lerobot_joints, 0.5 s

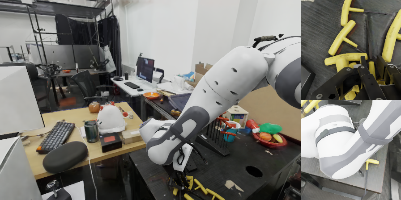R joints 32 75 -14 -73 9 114 0, 504 173 25, -47 -29 -83, -32 94 -14, 23. Camera 251 595 618, 71 -60 -36, -64 -77 1
{"j1.pos": 31.5, "j2.pos": 75.2, "j3.pos": -13.5, "j4.pos": -73.0, "j5.pos": 9.1, "j6.pos": 113.8, "j7.pos": 0.2, "grip.pos": 26}

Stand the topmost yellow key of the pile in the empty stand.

{"j1.pos": 31.9, "j2.pos": 74.6, "j3.pos": -13.9, "j4.pos": -73.7, "j5.pos": 9.6, "j6.pos": 114.0, "j7.pos": 0.1, "grip.pos": 25}
